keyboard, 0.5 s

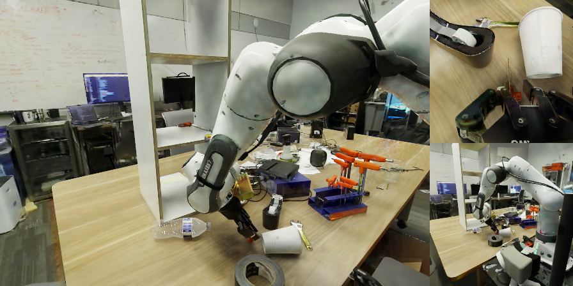R 135 508 627, 64 77 -1, -1 0 -100, 26. Camera 536, 0 28 96, 100 0 0

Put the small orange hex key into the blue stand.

> a2 f6 s1
